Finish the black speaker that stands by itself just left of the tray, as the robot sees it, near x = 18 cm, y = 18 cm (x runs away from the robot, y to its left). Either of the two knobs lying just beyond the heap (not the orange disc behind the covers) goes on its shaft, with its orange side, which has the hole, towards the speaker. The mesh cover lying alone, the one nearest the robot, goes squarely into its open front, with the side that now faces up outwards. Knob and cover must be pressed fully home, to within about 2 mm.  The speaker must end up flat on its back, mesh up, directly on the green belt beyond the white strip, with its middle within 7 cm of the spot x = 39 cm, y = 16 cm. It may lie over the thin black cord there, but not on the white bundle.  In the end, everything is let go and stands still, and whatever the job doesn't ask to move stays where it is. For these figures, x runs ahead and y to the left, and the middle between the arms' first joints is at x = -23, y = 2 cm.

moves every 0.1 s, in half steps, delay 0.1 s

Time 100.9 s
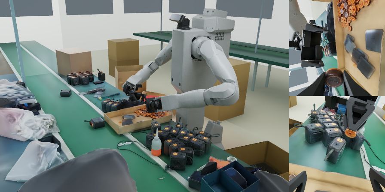C520 R499684706556525421425476439089e523655842 L508681682471543585514590459025e616628586

R487504519507476532500 L515492488465502492490
R489504519509474533500 L513494488467502490490
R489504519510474531500 L513496488467504490490
R488502517508476531500e479492488 L512496490465504490490
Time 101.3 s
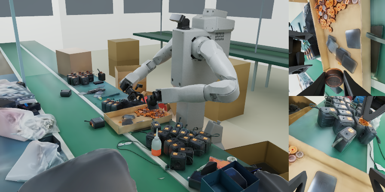C520 R497686710561543434443466425089e518652840 L511681679476566571520575437025e615623584

R489502517507476532500e483492489 L512494491465502492490
R494504517508474531500 L512492491467502492490
R493500514506474530500 L512494496467504490490
R489500513506474532500 L513496494467504490490
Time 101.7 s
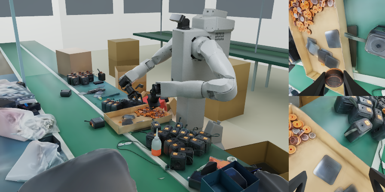C520 R495689715560561449465462414089e514650839 L514682674483585551524553419025e611622584

R493502514507474532500 L510494495467504490490
R495504515508474531500 L512494496467502490490
R493502514508474531500 L510494495467502492490
R490502516508474531500 L510494495467504490490
